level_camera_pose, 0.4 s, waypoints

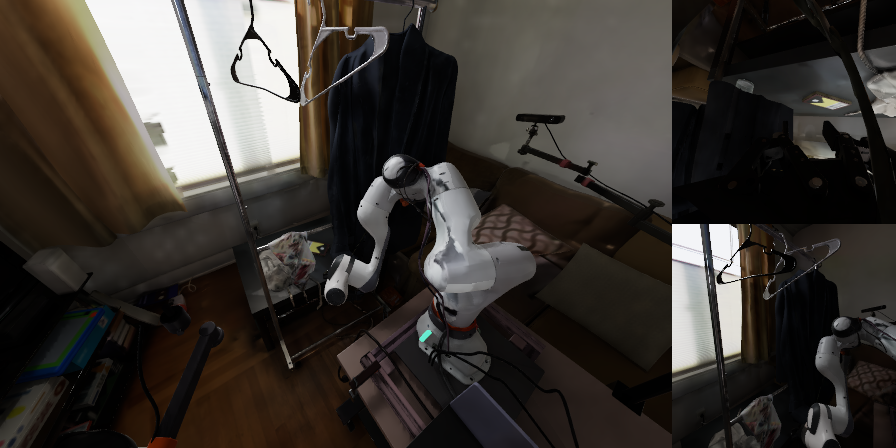R 16 883 740, 4 56 82, -99 14 -4, 50. Camera 1069, 0 62 78, 100 0 0
R504721435504556582401514496050

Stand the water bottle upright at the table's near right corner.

R505719433503560580401515493050
